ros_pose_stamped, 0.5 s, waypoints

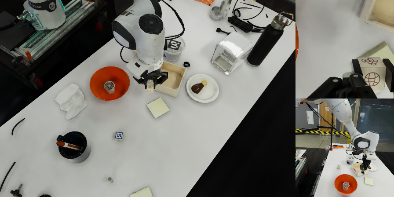R 631 -48 108, 0 1 -100, 84 54 1, 30. Camera 886 -445 903, -26 38 -89, 82 57 1
pose: {position: {x: 0.6314, y: -0.0479, z: 0.1080}, orientation: {x: -0.480, y: -0.877, z: -0.005, w: 0.000}}
gripper: {position: 0.0296}

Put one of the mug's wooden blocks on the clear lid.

pose: {position: {x: 0.5833, y: 0.1799, z: 0.1353}, orientation: {x: -0.336, y: -0.942, z: 0.003, w: 0.003}}
gripper: {position: 0.0000}
